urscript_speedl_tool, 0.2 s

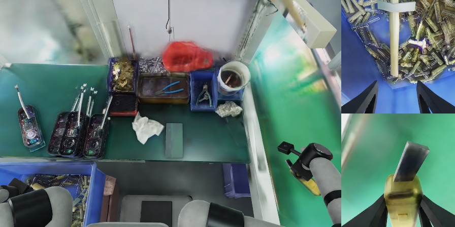R 503 797 145, 16 97 -19, 78 0 63, 34. L -562 831 61, -1 100 0, -43 0 -90, 47. Camera 1108, 0 89 46, 100 0 0

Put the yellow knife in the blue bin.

speedl(in_tool([0.000, -0.002, -0.006, 0.00, 0.00, 0.00]), a=5) # right
rq_move(255) # right
speedl(in_tool([0.000, 0.000, 0.000, 0.00, 0.00, 0.00]), a=5) # left
rq_move(118) # left
